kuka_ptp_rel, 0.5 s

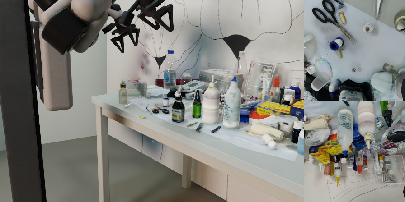R joints 51 82 115 -136 24 -66 -92, 281 -253 369, 57 1 -82, 2 100 3, 89. L joints 39 99 72 -136 21 -37 -73, 346 173 266, 14 -36 -92, -35 85 -39, 89. Camera -205 -1116 401, 45 85 -27, 89 -46 1

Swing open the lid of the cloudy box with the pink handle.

L: PTP_REL {A1 -8.21, A2 2.13, A3 -18.41, A4 5.13, A5 8.25, A6 11.84, A7 12.61}
